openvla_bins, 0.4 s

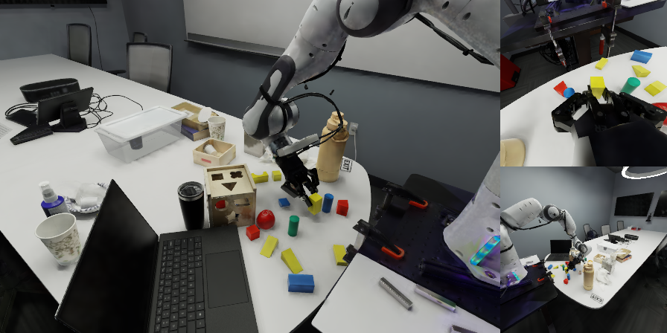R 195 106 846, 49 84 -23, -83 38 -40, 30. Camera 609, 2 -84 -54

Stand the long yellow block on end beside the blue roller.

128 133 131 123 118 129 0
